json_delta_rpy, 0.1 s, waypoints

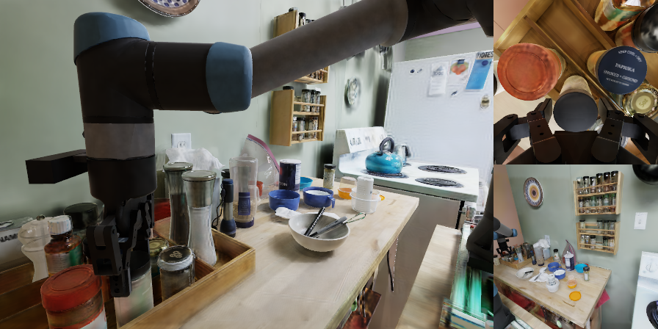R 408 625 102, 0 0 -100, 73 -68 0, 58. Camera 98 730 304, 67 -71 -19, -72 -69 1

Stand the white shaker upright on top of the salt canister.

{"arm": {"position": {"x": -0.4, "y": -0.2, "z": 27.4}, "rotation": {"roll": -0.1, "pitch": 0.0, "yaw": -0.7}, "grip": 0.68}}
